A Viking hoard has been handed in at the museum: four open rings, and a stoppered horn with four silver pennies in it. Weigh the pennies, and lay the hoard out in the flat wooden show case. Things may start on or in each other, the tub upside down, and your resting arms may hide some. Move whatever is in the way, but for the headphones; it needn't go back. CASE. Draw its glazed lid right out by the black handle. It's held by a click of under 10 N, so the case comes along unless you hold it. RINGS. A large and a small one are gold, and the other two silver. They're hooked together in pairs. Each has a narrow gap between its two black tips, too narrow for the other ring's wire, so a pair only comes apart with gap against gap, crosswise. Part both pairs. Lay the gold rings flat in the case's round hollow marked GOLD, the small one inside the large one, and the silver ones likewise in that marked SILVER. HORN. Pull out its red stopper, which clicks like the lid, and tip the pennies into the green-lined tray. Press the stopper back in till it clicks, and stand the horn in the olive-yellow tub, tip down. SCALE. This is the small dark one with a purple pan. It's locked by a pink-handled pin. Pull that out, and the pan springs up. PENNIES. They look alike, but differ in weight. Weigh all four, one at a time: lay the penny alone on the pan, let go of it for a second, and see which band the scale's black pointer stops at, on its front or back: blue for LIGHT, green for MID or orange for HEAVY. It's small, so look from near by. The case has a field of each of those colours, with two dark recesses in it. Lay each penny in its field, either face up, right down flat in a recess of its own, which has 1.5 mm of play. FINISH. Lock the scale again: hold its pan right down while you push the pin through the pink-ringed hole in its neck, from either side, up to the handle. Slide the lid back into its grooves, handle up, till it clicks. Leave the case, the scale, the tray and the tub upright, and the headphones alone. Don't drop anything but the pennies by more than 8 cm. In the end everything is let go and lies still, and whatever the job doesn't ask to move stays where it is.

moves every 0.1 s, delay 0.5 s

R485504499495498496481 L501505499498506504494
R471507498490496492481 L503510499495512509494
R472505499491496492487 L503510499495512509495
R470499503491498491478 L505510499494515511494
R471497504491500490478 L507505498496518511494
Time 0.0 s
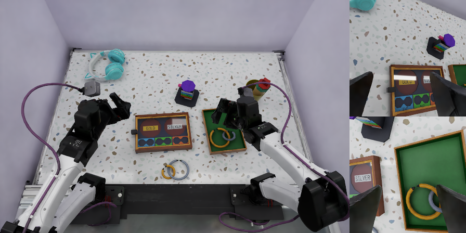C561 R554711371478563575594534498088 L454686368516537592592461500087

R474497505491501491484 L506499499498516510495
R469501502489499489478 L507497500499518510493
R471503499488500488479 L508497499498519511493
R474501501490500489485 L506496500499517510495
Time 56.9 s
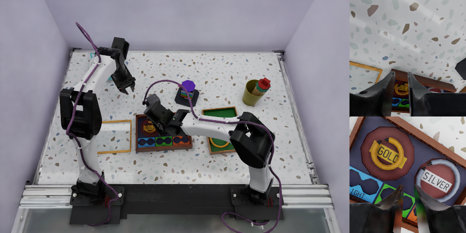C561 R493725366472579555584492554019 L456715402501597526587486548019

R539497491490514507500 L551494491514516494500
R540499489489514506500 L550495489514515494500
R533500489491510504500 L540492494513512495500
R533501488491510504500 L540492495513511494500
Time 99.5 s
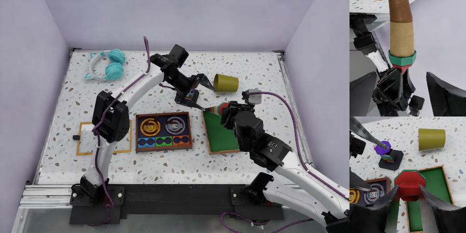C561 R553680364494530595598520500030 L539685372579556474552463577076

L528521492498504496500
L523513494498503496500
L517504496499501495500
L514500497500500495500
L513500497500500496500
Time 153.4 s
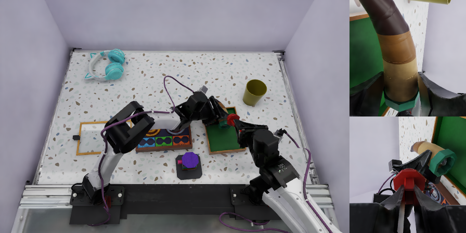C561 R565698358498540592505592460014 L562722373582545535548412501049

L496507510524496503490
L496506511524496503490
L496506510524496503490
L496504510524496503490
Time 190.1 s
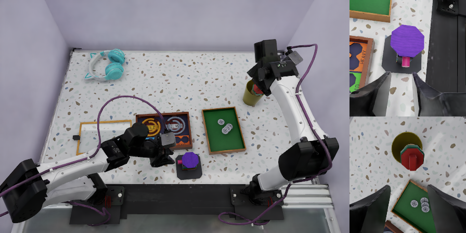C561 R589680391545571554559522422060 L506713325588546507514489402031

R500502500 L506506502504499501500
R499502500 L507504503505499500500
R499502500 L505501504504499499500
R499502500 L503499506504498499500
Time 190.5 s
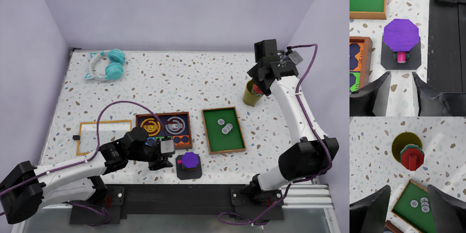C561 R589680391545571554559522422060 L505715323587548506509496400031

L501497506504498499500
L501498505503498499500
L501498505503498499500
L500498504503498499500
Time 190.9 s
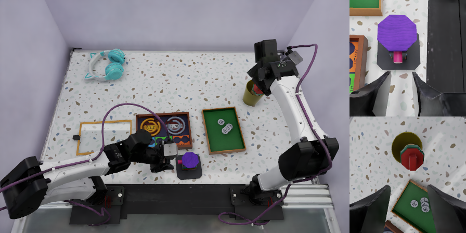C561 R589680391545571554559522422060 L506718322586550505507497400031

L500499504
L500499502
L501498501
L501497500
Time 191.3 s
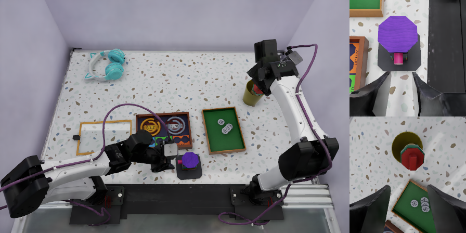C561 R589680391545571554559522423060 L507718322587550506508498400031

L500498500
hold
hold
hold
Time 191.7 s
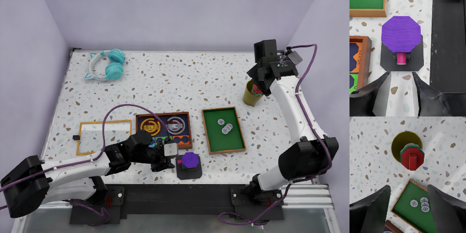C561 R589680391545571554559522422060 L507718323586550508509499400031

hold
hold
L506503500
L511505500500501500500
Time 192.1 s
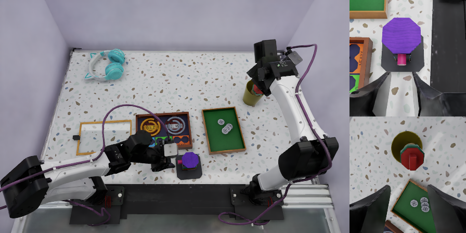C561 R589680391545571554559522422060 L507718324587549508509501400031

L515507500
L515507502
L516502504
L517500505
L514497505500499497500
L511494505500499497500
L509491505500498497500
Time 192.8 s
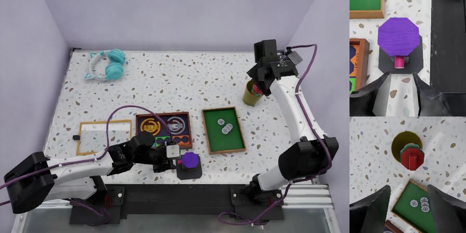C561 R589680391545571554559522422060 L509720323586550507507500400031

L508491504500498497500
L507492504
L507493503
L506494503
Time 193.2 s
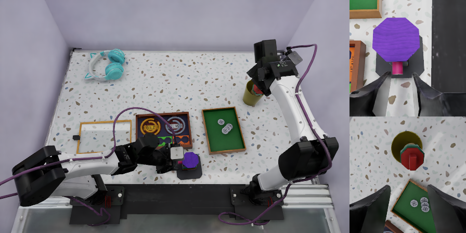C561 R589680391545571554559522422060 L511723323586551506507501400031

L505494502
L504495502500500499469
L502497501500500500469
L500500500500500500481
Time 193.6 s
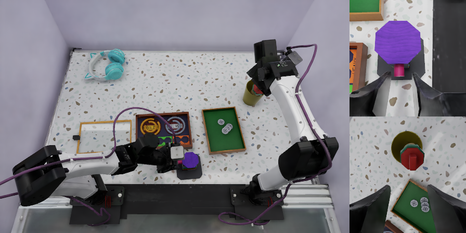C561 R589680391545571554559522422060 L512723323586550507508501400031

L500500500500500500487
L500500500500500500487
L500500500500500500487
L494500500
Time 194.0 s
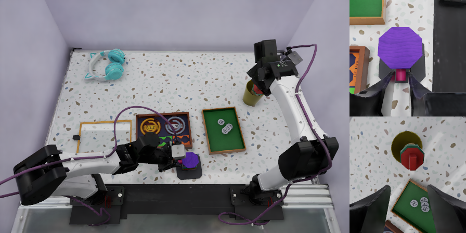C561 R589680391545571554559522422060 L513721324587549508509501400016

L488500501
L483500501
L479501498
L477501497
L477501497
L478501497
L479501497
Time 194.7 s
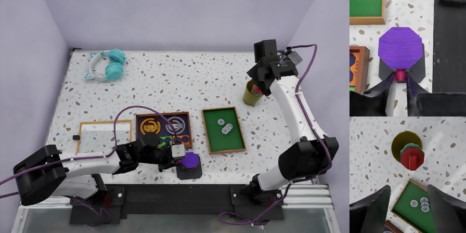C561 R589680391545571554559522422060 L513721324587549508509500400013

L484501498
L486502498
L487502498
L486503497
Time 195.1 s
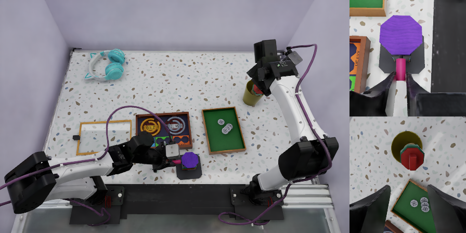C561 R589680391545571554559522422060 L508721324586550508510499400013

L484508495
L482515491498503504490
L480519490496503505490
L482520489496503505490
